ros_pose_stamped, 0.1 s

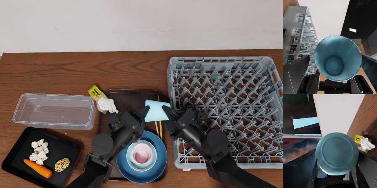R 304 -28 228, 72 69 1, 1 0 -100, 60. L 302 31 222, 69 -72 1, -1 0 100, 86. Camera 61 57 837, 46 -2 -89, -4 -100 0
right_pose: {position: {x: 0.3036, y: -0.0283, z: 0.2279}, orientation: {x: -0.650, y: 0.273, z: -0.281, w: 0.651}}
right_gripper: {position: 0.0601}
left_pose: {position: {x: 0.3019, y: 0.0306, z: 0.2222}, orientation: {x: 0.654, y: 0.261, z: 0.266, w: 0.659}}
left_gripper: {position: 0.0855}

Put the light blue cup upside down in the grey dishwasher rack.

right_pose: {position: {x: 0.2998, y: -0.0731, z: 0.2253}, orientation: {x: -0.677, y: 0.268, z: -0.318, w: 0.608}}
right_gripper: {position: 0.0451}
left_pose: {position: {x: 0.2822, y: 0.0630, z: 0.2213}, orientation: {x: 0.655, y: 0.273, z: 0.290, w: 0.642}}
left_gripper: {position: 0.0860}
